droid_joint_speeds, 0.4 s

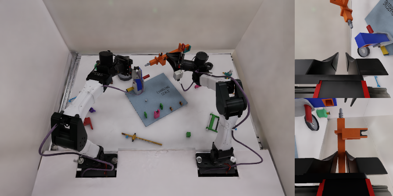R joints 10 118 76 42 -65 -87, 510 -69 230, 25 97 1, 5 -2 100, 24. L joints -15 87 72 -10 26 84, 449 141 273, 68 -63 -38, -47 2 -88, 27. Camera -169 41 950, 50 1 -87, -1 -100 -1

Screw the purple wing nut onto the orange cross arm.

[0.03, 0.04, -0.03, 0.08, 0.03, -0.03, 1.00, 0.00, 0.00, 0.00, 0.00, 0.00, 0.00, 0.71]
